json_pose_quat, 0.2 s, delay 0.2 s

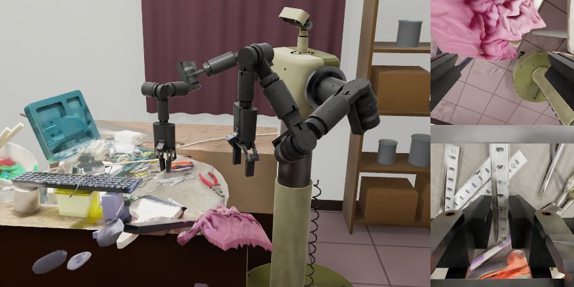R 494 -247 51, 0 0 -100, 73 -68 0, 16. L 419 410 293, 2 -1 -100, 1 -100 1, 78. Camera 949 1611 857, -32 -88 -34, -94 35 0
{"right": {"position": [0.494, -0.247, 0.051], "rotation": [0.002, -0.917, -0.399, 0.001], "gripper": 0.016}, "left": {"position": [0.419, 0.410, 0.293], "rotation": [0.004, 1.000, 0.004, 0.008], "gripper": 0.078}}

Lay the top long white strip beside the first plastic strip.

{"right": {"position": [0.497, -0.233, 0.049], "rotation": [0.000, -0.905, -0.426, -0.002], "gripper": 0.010}, "left": {"rotation": [0.003, 1.000, 0.005, 0.007]}}
